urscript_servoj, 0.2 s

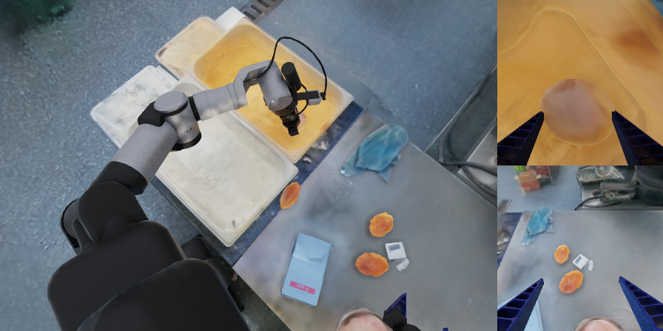R joints -19 -47 -28 -131 -60 90 -82, 446 -322 300, 79 21 -57, 26 -97 0, 103. L joints -61 48 -33 -58 64 70 98, 571 282 93, 38 -15 -91, -39 -92 -1, 90. Camera 202 19 958, 16 24 -96, 83 -55 0
servoj([-0.3291, -0.8275, -0.4877, -2.2786, -1.0396, 1.5715, -1.4274]) # right
rq_move(0) # right
servoj([-1.0566, 0.8315, -0.5828, -1.0131, 1.1161, 1.2213, 1.7190]) # left
rq_move(33) # left

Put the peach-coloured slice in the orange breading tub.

servoj([-1.0284, 0.7832, -0.5648, -0.9502, 1.0871, 1.1724, 1.7451]) # left
rq_move(42) # left
